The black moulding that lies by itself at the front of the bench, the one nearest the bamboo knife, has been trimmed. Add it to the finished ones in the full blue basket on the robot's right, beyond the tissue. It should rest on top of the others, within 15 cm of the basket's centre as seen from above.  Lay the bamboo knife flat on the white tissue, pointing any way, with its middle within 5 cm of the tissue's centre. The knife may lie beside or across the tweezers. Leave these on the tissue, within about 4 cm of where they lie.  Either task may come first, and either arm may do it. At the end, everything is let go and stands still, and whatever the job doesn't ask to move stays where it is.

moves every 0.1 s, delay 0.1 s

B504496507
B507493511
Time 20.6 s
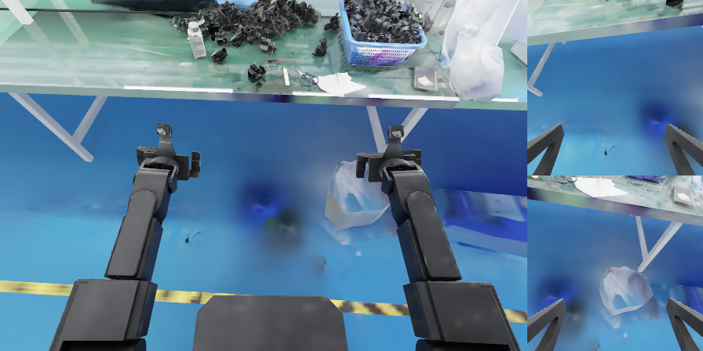C559 R579632348513555583598483496099e581606231 L439631348491554584599516501099e432607231

B511490514
B514487517
B515486517
B515486517
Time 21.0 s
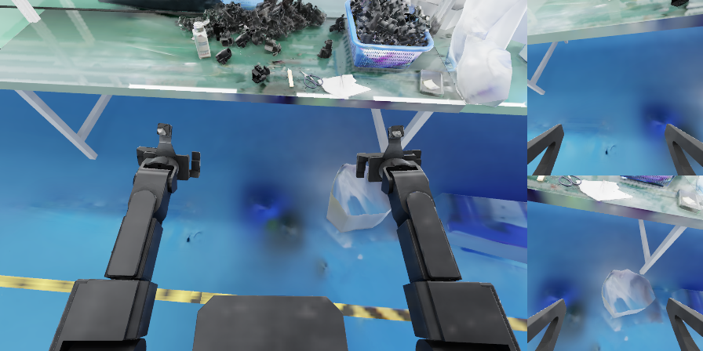C559 R579631348513555583598483496099e581606231 L439631348491554584599516501099e432607231

B515486517
B515486517
B515486517
B515485517
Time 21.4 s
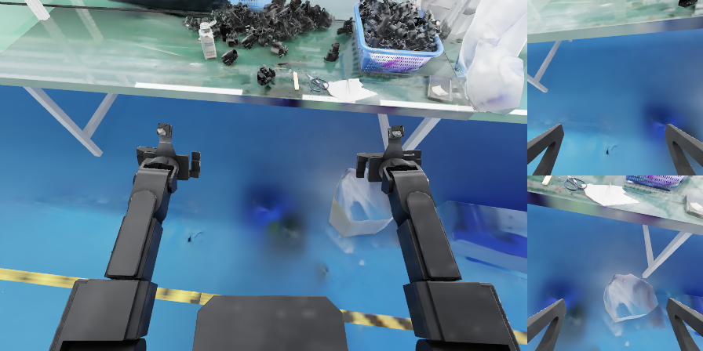C559 R579631348513555583598483496099e581606230 L439631348491554584599516501099e432607231

B514485517
B514485517
B514486517
B515486517
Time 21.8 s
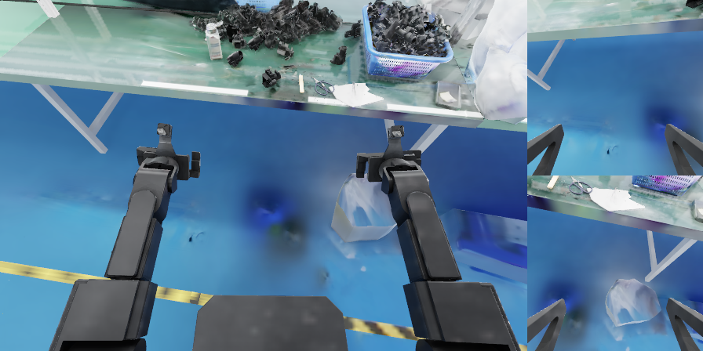C559 R579631348513555583598483496099e580606231 L439631348491554584599516501099e432607231

B515486517
B515486517
B515486517
B514486517
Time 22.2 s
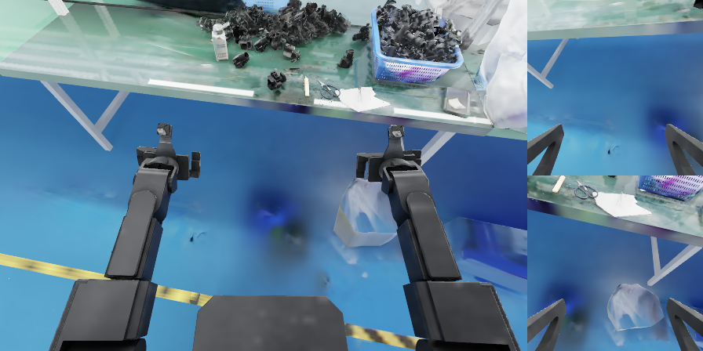C559 R579632348513555583598483496099e581606230 L439631348491554584599516501099e432607231

B514486517
B514486517
B515485517
B515485517
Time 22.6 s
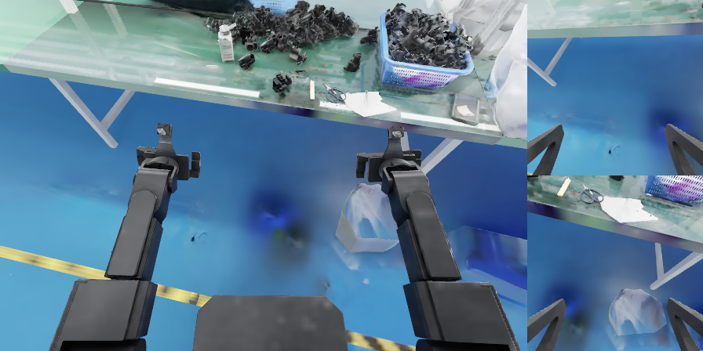C559 R579632348513555583598483496099e581606231 L439631348491554584599516501099e432607231

B515485517
B515485517
B515486517
B514486517
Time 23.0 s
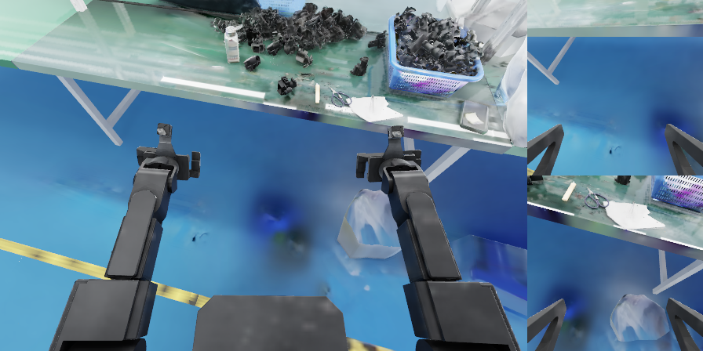C559 R579632348513555583598483496099e581606230 L439631348491554584599516501099e432607231

B514486517
B514486517
B514486517
B515486517
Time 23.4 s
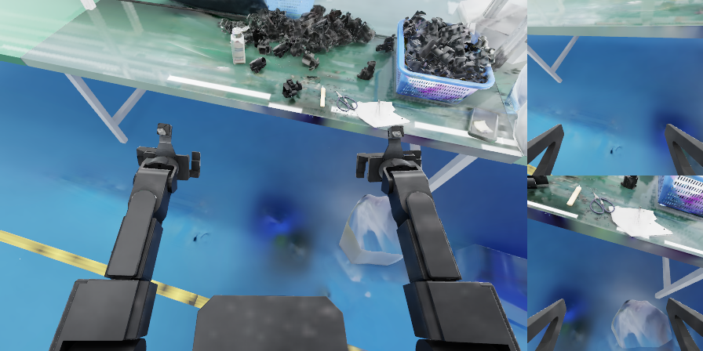C559 R579632348513555583598483496099e581606231 L439631348491554584599516501099e432607231

B515486517
B515485517
B515485517
B514485517
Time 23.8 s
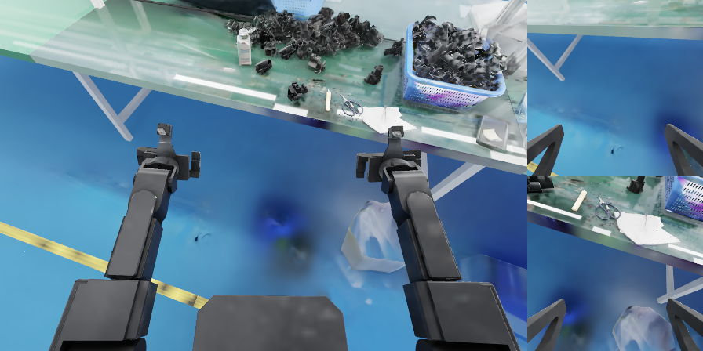C559 R579632348513555583598483496099e581606231 L439631348491554584599516501099e432607231

B514486518
B514486517
B514486517
B514486517
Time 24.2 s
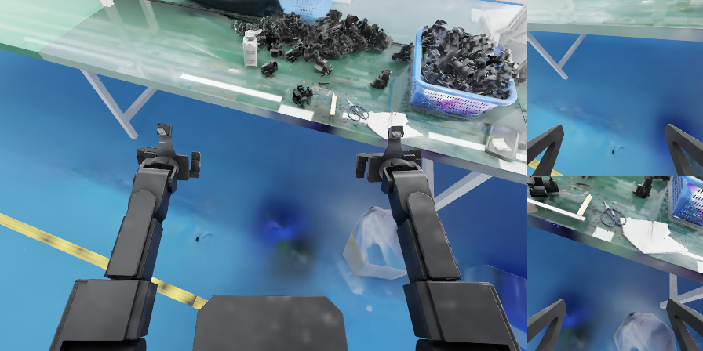C559 R579632348513555583598483496099e581606231 L439631348491554584599516501099e432607231

B515486517
B515486517
B515485517
B515485518
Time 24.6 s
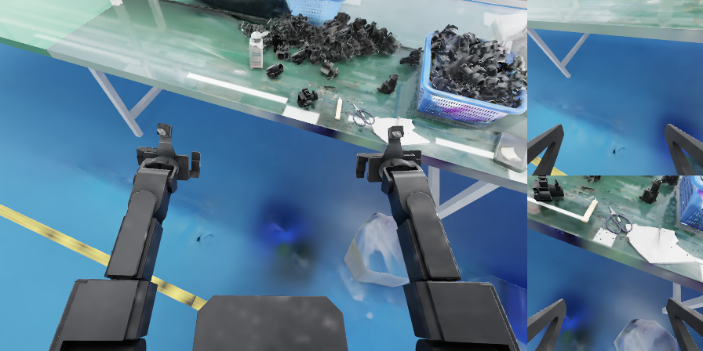C559 R579632348513555583598483496099e581606230 L439631348491554584599516501099e432607231

B514485517
B514485517
B514486517
B514486517
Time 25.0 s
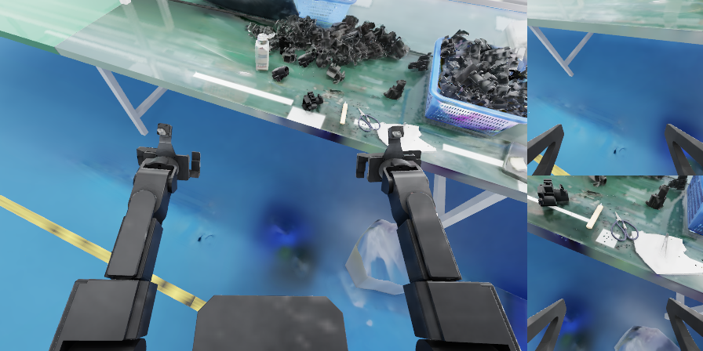C559 R579632348513555583598483496099e580606231 L439631348491554584599516501099e432607231

B514486517
B514486517
B514486517
B514486517
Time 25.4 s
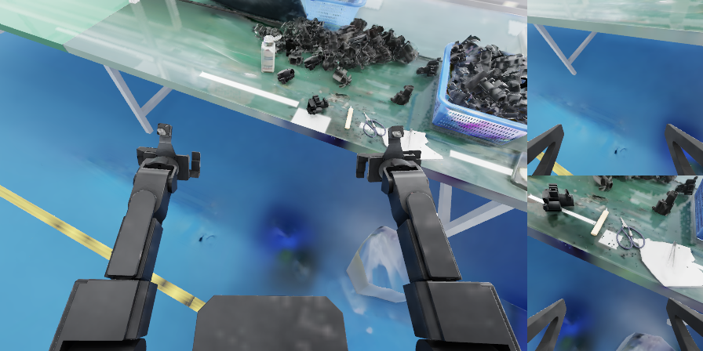C559 R579632348513555583598483496099e581606231 L439631348491554584599516501099e432607231

B515485517
B515485518
B515485518
B514485517
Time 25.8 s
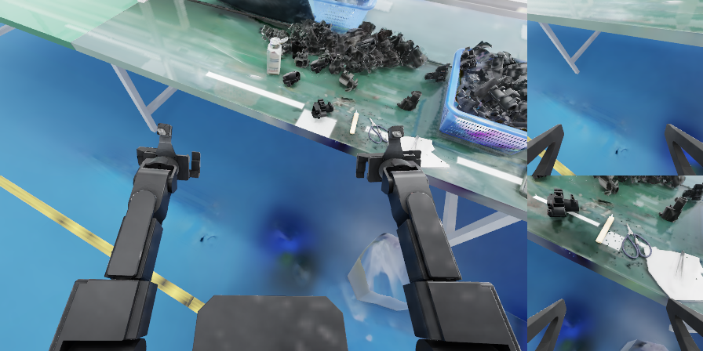C559 R579632348513555583598483496099e581606230 L439631348491554584599516501099e432607231

B514486517
B514486517
B514486517
B514486517
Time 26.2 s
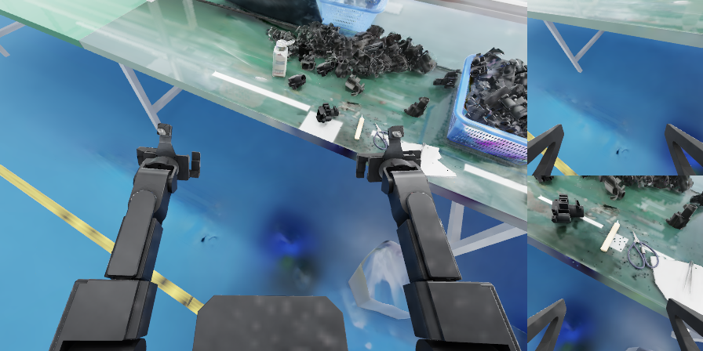C559 R579632348513555583598483496099e581606231 L439631348491554584599516501099e432607231

B514486517
B514486517
B514485517
B514485517
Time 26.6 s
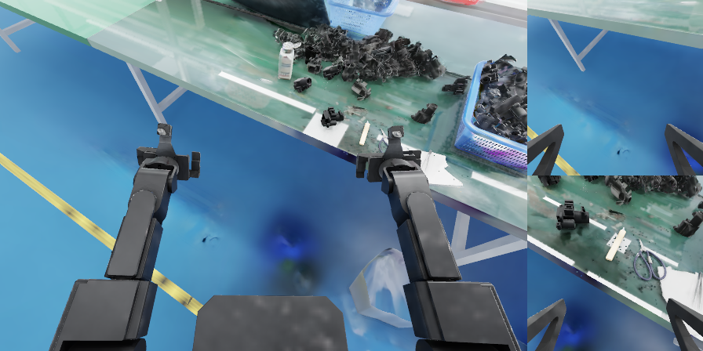C559 R579632348513555583598483496099e581606231 L439631348491554584599516501099e432607231

B514485517
B514485517
B514486517
B514486517
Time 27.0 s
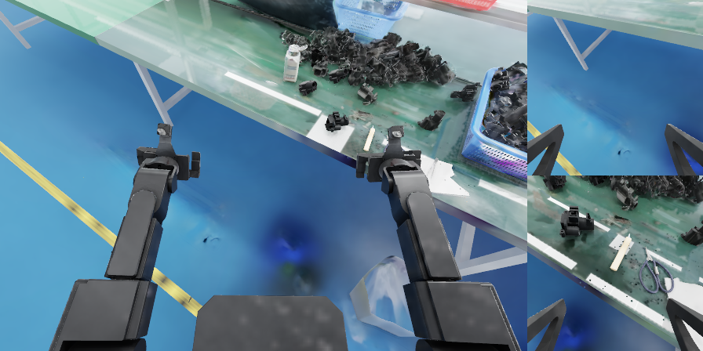C559 R579632348513555583598483496099e580606231 L439631348491554584599516501099e432607231

B514486517
B514486517
B514486517
B514485517
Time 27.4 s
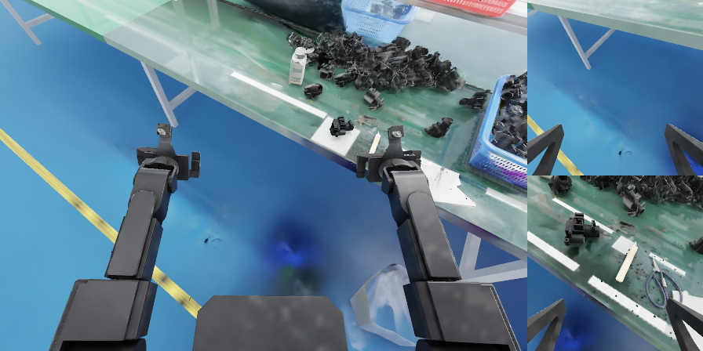C559 R579632348513555583598483496099e581606230 L439631348491554584599516501099e432607231

B514485517
B514485517
B515486517
B515486517
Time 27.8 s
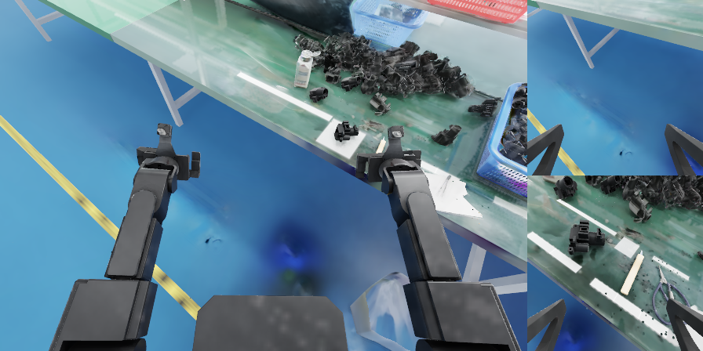C559 R579632348513555583598483496099e580606231 L439631348491554584599516501099e432607231

B514486517
B514486517
B514485517
B514485517
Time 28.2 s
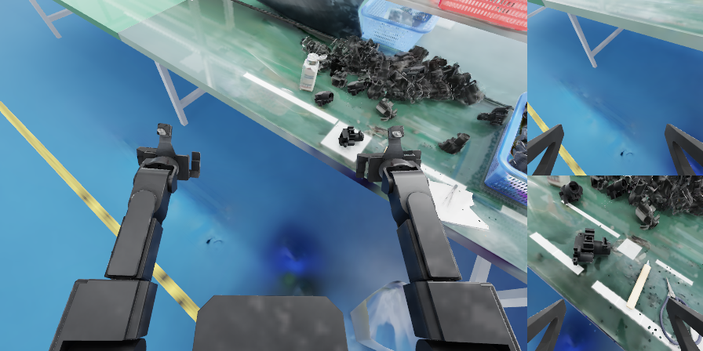C559 R579632348513555583598483496099e581606231 L439631348491554584599516501099e432607231

B514485517
B514485517
B514486517
B514486518
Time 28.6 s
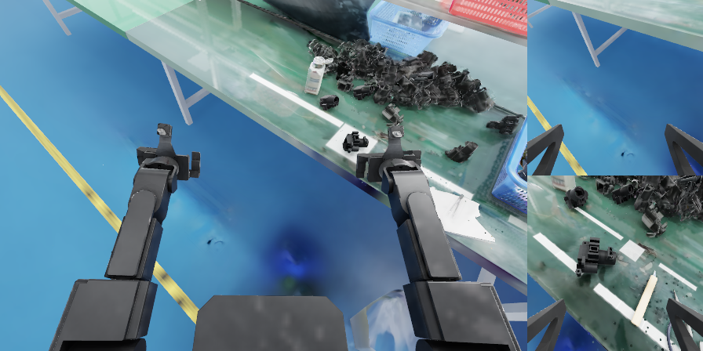C559 R579632348513555583598483496099e580606231 L439631348491554584599516501099e432607231

B514486518
B514486518
B514486517
B514485517
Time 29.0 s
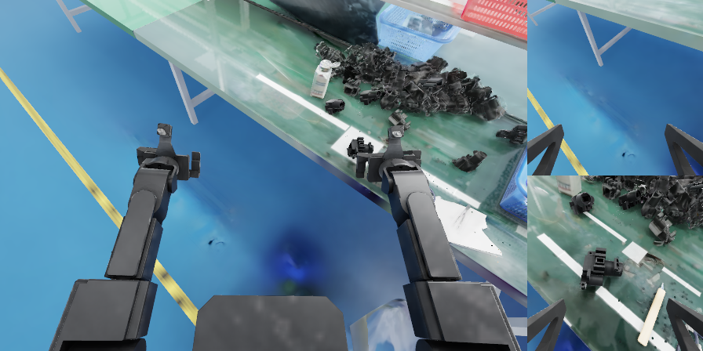C559 R579632348513555583598483496099e581606230 L439631348491554584599516501099e432607231

B514485517
B514485517
B510489512
B507492507
